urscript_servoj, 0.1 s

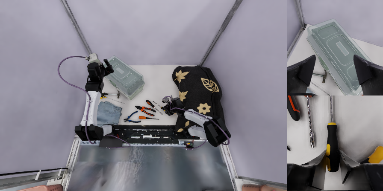R joints 28 67 21 -6 -13 -15, 207 -161 19, 42 48 -77, 73 -68 -2, 28. L joints 2 70 78 -21 -5 -16, 397 325 373, 96 12 -24, 19 -95 25, 86. Camera -177 29 982, 49 2 -87, 1 -100 -2
servoj([0.4801, 1.1769, 0.3612, -0.1131, -0.2252, -0.2543]) # right
rq_move(171) # right
servoj([0.0370, 1.2274, 1.3538, -0.3695, -0.0949, -0.2758]) # left
rq_move(0) # left

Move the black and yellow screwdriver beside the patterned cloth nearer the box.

servoj([0.4888, 1.1807, 0.3708, -0.0888, -0.2064, -0.2554]) # right
rq_move(255) # right
